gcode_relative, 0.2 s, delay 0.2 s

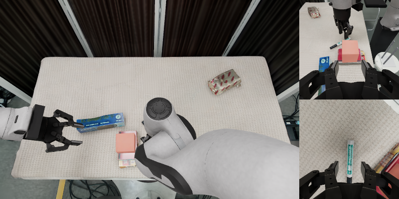R 355 -30 69, 0 -1 -100, -63 78 -1, 46. L 316 239 222, 1 -77 -64, -100 -4 2, 46. Camera 178 -8 872, 39 1 -92, 3 -100 0

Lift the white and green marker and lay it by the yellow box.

T1 G91 G1 X0.1 Y-0.1 Z1.0 A0.0 B0.0 C0.0 S45.5
T2 G91 G1 X0.0 Y0.0 Z0.0 A0.0 B0.0 C0.0 S46.0
